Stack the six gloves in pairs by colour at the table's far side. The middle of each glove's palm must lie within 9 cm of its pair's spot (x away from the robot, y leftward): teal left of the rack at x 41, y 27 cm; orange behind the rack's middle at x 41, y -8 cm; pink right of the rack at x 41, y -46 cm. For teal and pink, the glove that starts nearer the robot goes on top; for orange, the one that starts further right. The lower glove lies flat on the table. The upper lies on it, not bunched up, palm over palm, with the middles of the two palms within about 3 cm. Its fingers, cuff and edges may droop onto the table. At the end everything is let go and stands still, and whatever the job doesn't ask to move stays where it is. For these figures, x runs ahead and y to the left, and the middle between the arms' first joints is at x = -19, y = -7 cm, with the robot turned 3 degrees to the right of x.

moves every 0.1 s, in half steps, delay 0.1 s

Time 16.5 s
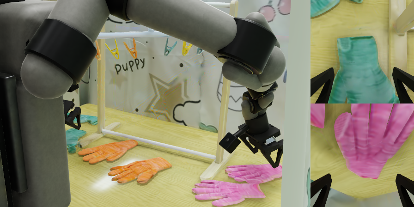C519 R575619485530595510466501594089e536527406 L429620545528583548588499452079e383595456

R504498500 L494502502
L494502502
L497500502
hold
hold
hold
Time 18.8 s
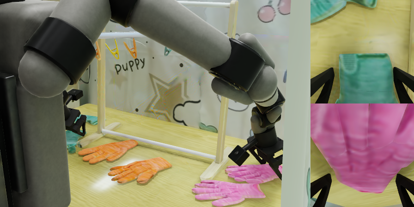C519 R582630488530595510467500594089e534537415 L430630554523582552591501458080e388596458

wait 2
R498502501
R500506500 L502502499
R500504500500500500495 L502502499500500500495
R500502500500500500495 L502502499500500500495
R500500500500500500494 L500502500500500500494
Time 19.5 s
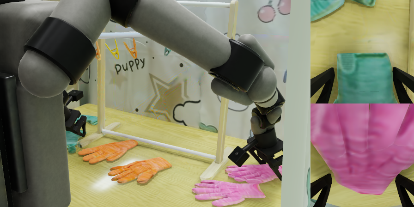C519 R582631488530595510466500594086e534537415 L431631554523582552591501458077e388596458

R498502501500500500494 L497502499500500500494
R500500500500500500494 L497502499500500500494
R500500500500500500494 L497502499500498500494
R500500500500500500494 L497502499500498500494
R499500498500500500494 L497502499500500500494
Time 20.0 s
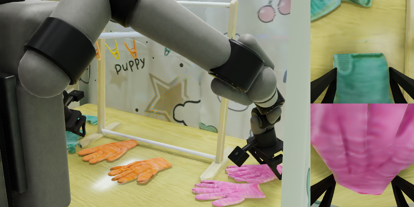C519 R582631488530595511466500594075e534537415 L432631554525582552590500457066e388596458

R499500498500500500494 L496502500501500502494
R500500500500500500494 L497502499498500501494
R498502501500500500494 L497502499498500501494
R499502498500500500494 L498500501500500500494
R502500499500500500495 L497500499500500500494
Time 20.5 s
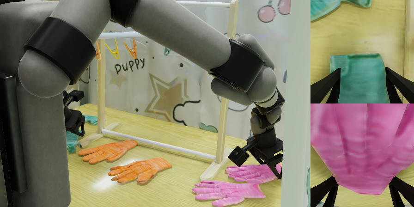C519 R582631488530595511466500594068e534537415 L432631554525582552590500457057e388596458

R500500500500500500495 L497500499500500500495
R498500501500500500507 L497500499500498500495
L497500499500498500507
hold
L496502500
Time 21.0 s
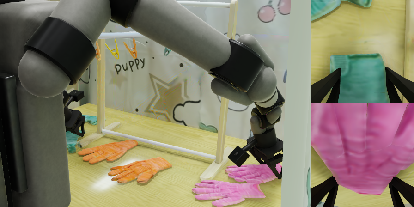C519 R582631488530595511466500594068e534537415 L432631554525582552590500457057e388596458

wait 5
R500494500 L496492500499500503500
R502488499 L496482500
R508480502500508500500 L487458513504506502500
R517476501499518498500 L478442526509510503500
R531476508501532497500 L478432555516508499500
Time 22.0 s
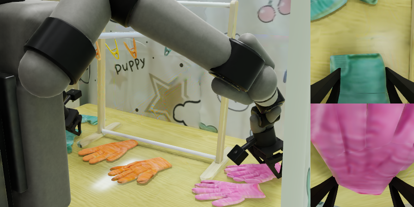C519 R582630488530595509469501595068e534537416 L428628554523582552590502457057e387595459

R537480514501540497500 L484434575517502494500
R534486516502544499500 L496450593520492487500
R521492518501542502500 L507468600520486483500
R513496513501542502500 L527482597520482483500
R506500510503544501500 L537482598522480486500
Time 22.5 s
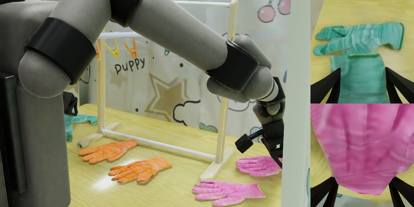C519 R590626489532595498505501600068e533539421 L424619574524572565593503463057e387592468

R500502507503544501500 L549486592521480489500
R498504504502544499500 L551492586521480491500
R496508500500542500500 L543504570517482494500e584490527
R495508503501542502500 L534512557515484493500e578488519
R496508505499536503500 L529514541512490492500
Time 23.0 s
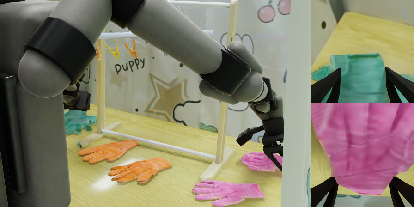C519 R591627490531594487542499591068e531542426 L431622594515560579598502480057e404591476

R494506506500530504500 L521510532508492495500
R496506505501516502500 L509500525508494497500
R499504506 L507492519506496498500e534492504
R503502501499500498523 L508486512505498497524e529496500
R502500499500500500523 L514486507502500496524
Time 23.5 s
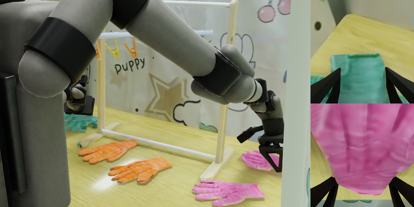C519 R590628491526595482557500582072e528544431 L432626599510556582599501487061e412589477

R502498499500500500514 L513486506502502496516
L512486507
L512486507
L510488505
L507494503
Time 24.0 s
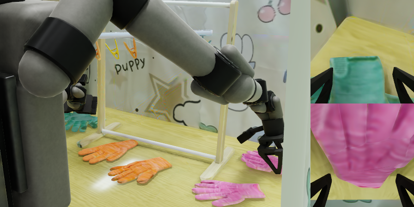C519 R590629491526595482557500582089e528544431 L432625600510555583599500487080e414589477

L506498501
L503498501
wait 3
R500498500 L501492497
R500494500 L498484494
R500490500 L492474477503504501500
R499488498 L485472458504508502500
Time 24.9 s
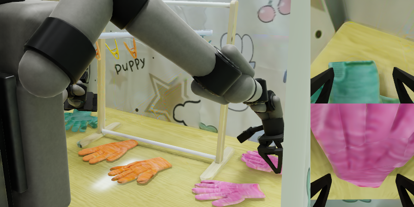C519 R590628491526595482556500583089e528544431 L434623600512554583599499487080e414589477

R498480494500500500495 L473486420505514504495e465540416
R498474494501500502495 L461496394509518503495e448544389
R500470486502498503494 L467514374511520502500
R499470479503496505500 L476524366514522500500
R496476467506492506500 L499524365516522495500
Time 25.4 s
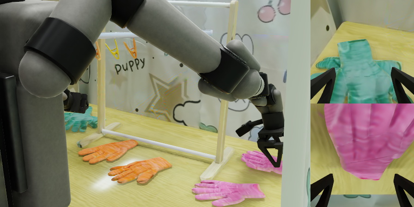C519 R588624491525596485555499584083e531541427 L430614581524545586596500473075e404597457

R495482458506488506500 L516520369518522491500
R489490450507484507500 L543518378516520488500
R482500443505482508500 L555518386513518487500
R472506442504480507500 L578514403507516488500e463482446
R466502443503478505500 L586508419503514493500e463486476
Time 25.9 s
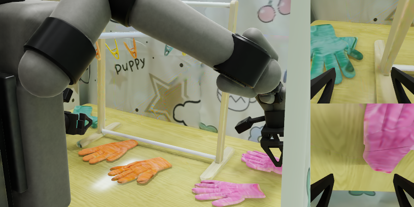C519 R584619482519598495543496590082e536533410 L441618548546526585588495453075e392596426

R457500447501474502500 L600502445494516502500
R455500448500474500500 L603504465485516510500
R451502453497474499500 L592498488479514518500
R450500456496476498500 L577492505479512523500e525516576
R451502460495476496500 L556492509478510526500e530512576
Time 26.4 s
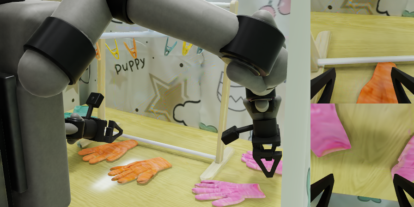C519 R572619470518598499522496597082e536525396 L468619535558539572580490441075e391596430

R455498467497478495500 L544494505478510528500
R463496472497480495500 L525498494475508531500
R464498473497482495500 L511498488476508532500
R470498479497486495500 L492502477479506530500
R474500481498488497500 L482502469481504529500
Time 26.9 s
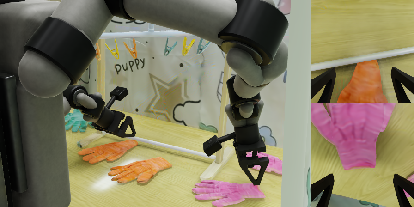C519 R560620463522598500504499600082e534519390 L477620532551567553575495434075e399598447

R481498486498490497500 L471504466485502524500e515500505
R487498487498492497500 L472500471491500520500
R493498493 L480500484495498510500
L490506495
L491504504
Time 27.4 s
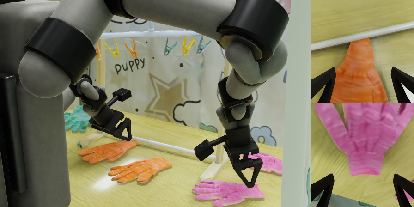C519 R556620460523597500497501600082e534517388 L474620524542579544573498432075e402598449

L489504502
L488502503
L488504503
L492504503
L494502502
